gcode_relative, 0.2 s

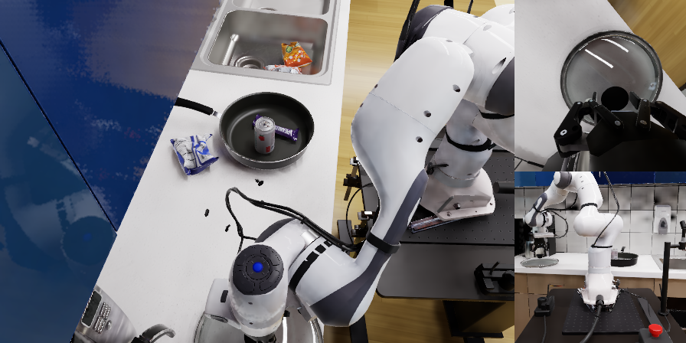R 493 432 56, -1 0 -100, -55 83 0, 75. Camera 488 640 898, 2 -60 -80, -100 -4 0

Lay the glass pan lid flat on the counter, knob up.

G91 G1 X0.0 Y0.2 Z0.1 A0.0 B-0.3 C0.1 S34.4
